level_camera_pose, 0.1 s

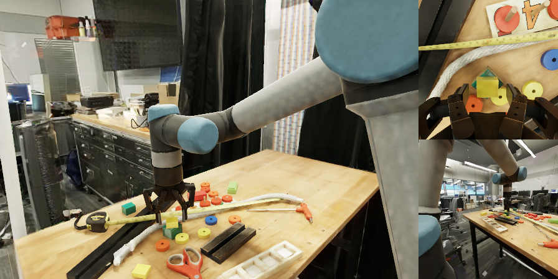R -113 370 614, 1 100 0, 99 -1 16, 54. Camera 424, -1 24 97, 100 3 0
R472592403501600500599499516054

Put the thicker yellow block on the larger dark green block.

R471582404500600500599500516055
